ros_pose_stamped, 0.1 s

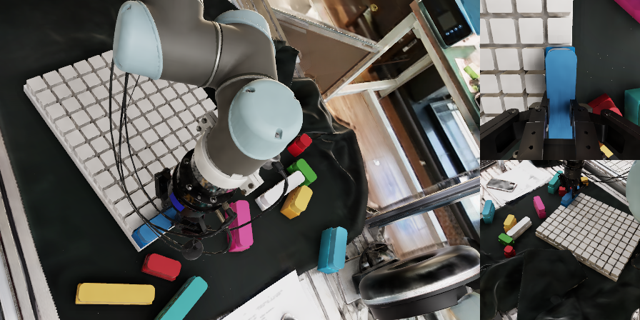R 660 -136 69, 2 -2 -100, 97 26 1, 23. Camera 775 -386 768, -21 52 -83, 40 82 41
pose: {position: {x: 0.6600, y: -0.1358, z: 0.0688}, orientation: {x: 0.610, y: 0.792, z: 0.000, w: 0.012}}
gripper: {position: 0.0235}

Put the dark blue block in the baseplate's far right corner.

pose: {position: {x: 0.6592, y: -0.1362, z: 0.0650}, orientation: {x: 0.610, y: 0.792, z: -0.001, w: 0.011}}
gripper: {position: 0.0048}
